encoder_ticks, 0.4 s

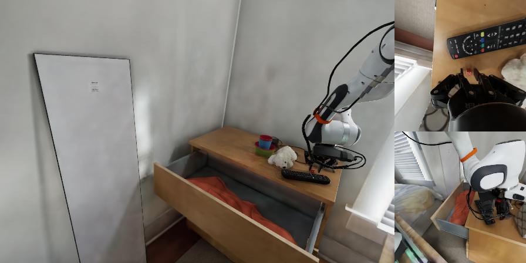R joints -27 32 -15 -124 14 166 10, 434 -424 24, 9 -18 -98, 89 46 0, 38. Camera 172 595 507, 71 -60 -36, -62 -78 7
1743,2414,1880,639,2202,3942,2165,38

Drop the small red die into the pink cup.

1736,2430,1888,659,2205,3941,2161,38
